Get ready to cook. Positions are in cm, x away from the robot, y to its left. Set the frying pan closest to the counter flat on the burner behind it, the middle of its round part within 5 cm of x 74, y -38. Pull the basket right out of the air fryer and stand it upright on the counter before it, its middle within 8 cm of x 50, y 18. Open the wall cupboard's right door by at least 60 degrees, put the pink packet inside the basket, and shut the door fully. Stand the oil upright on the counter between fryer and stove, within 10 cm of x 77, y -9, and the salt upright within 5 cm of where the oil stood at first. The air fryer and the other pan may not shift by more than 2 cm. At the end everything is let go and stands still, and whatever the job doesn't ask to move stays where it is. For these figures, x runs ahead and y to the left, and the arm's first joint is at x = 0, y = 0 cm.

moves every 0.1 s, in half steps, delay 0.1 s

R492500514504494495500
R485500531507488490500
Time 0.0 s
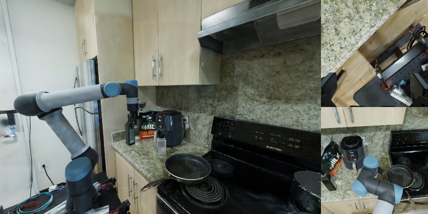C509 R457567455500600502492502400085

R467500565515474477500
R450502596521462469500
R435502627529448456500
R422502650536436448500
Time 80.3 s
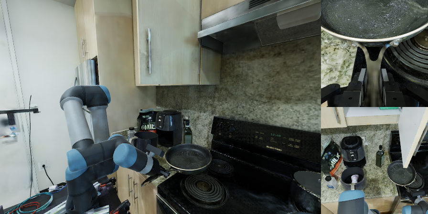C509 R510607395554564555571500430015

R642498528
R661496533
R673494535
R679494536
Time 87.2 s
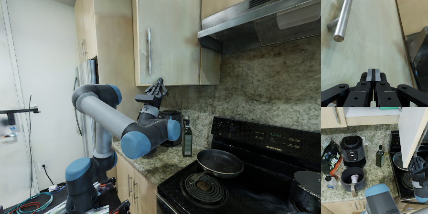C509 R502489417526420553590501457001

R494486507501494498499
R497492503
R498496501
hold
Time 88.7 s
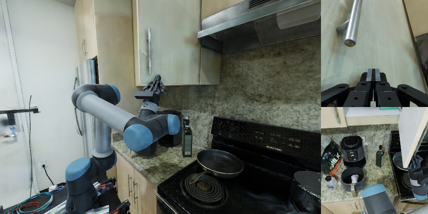C509 R499487422523419554591500459001

R456504587499512502499
R451504613499514502499
R448504633500516500499
R450506652500518500499
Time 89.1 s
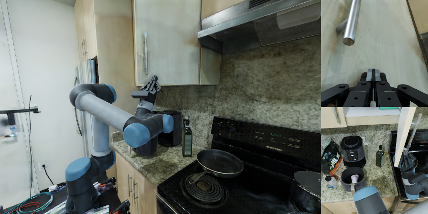C509 R494486433526419552589500455001

R455506666500520500499
R465506675499522502499
R474506680499522502499
R490506682499522502499
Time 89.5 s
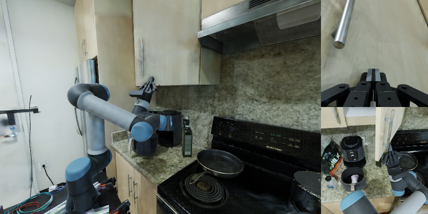C509 R489486453530419550585500448001

R501506685499522502499
R518508684499522502499
R530508685499522504499
R545508683498522501499
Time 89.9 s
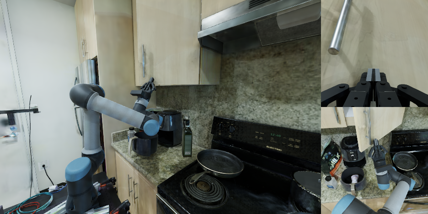C509 R489486475535418546580500440001

R557508680498522501499
R572508677498522501499
R582508671498520501499
R590508659499520502499
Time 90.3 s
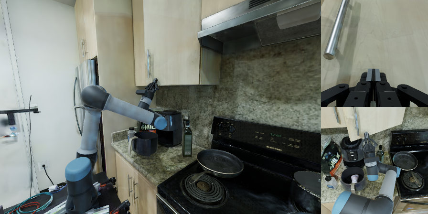C509 R497486498539419543574500432001

R594508645499518502499
R583508617499516502499
R569508593499514502499
R552508565498510501499
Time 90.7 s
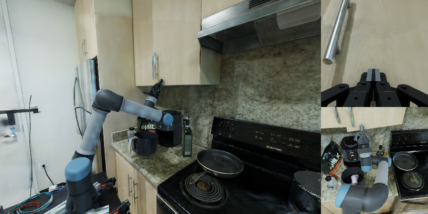C509 R506486511542419540569500428001

R537508544498506501499
R523508527
R516506517
R510506509
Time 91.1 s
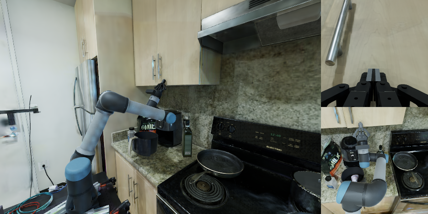C509 R510486516543419540568500426001

R507506506
R505506504
R505508504
R505506504
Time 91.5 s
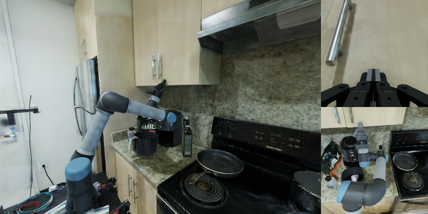C509 R510487517544419540568500426001

R503506503
R502504501
hold
hold
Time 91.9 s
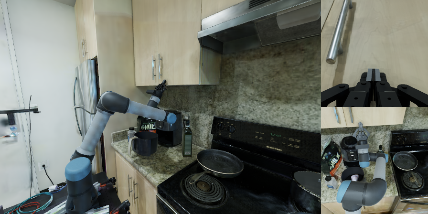C509 R511487517544419540567500426001

hold
R488500490
R478500483
R455504462497500503514
R435510444493500509509
R411530425479500523540
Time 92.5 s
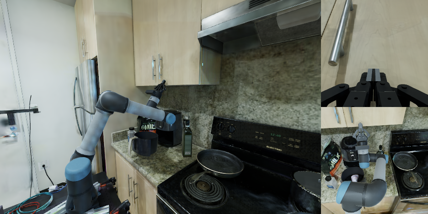C509 R508488515544420541567500426001

R395550410466500538540
R391560409458500544540
R394568412457500550540
R411560427463500542540
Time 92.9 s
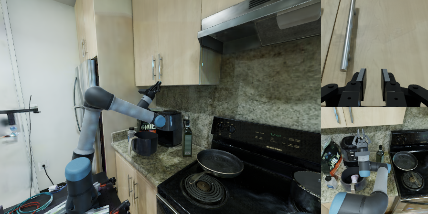C509 R496493505555434551567500426033

R427552442469500535540
R451536461479500523540
R469524477487500515535
R483514487493500509530
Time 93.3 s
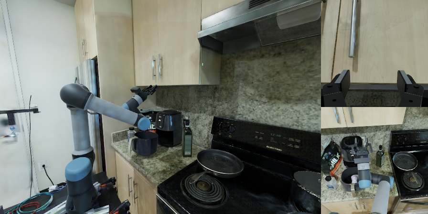C509 R489498498563448558567500426066

R490508493497500503519
R495504495499500502506
R497502497
hold
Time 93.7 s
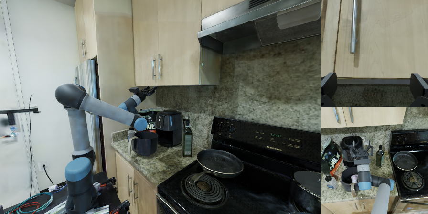C509 R488499497564450558567500426085

hold
hold
hold
hold
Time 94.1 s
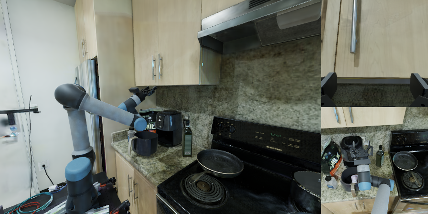C509 R487499497564450558567500426085

hold
hold
hold
hold
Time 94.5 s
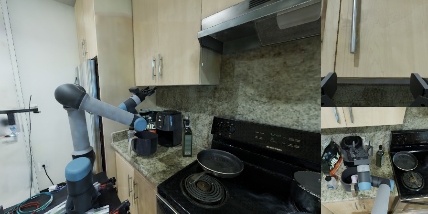C509 R487499497564450558567500426085

hold
hold
hold
hold
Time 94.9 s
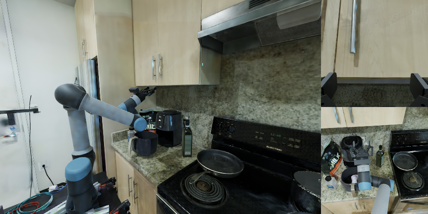C509 R487499497564450558567501426085

hold
hold
hold
hold
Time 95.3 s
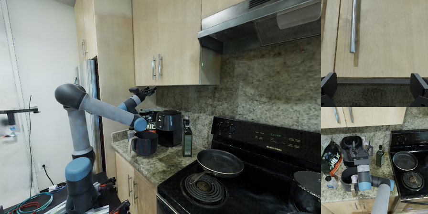C509 R488499497564450558567501426085

done
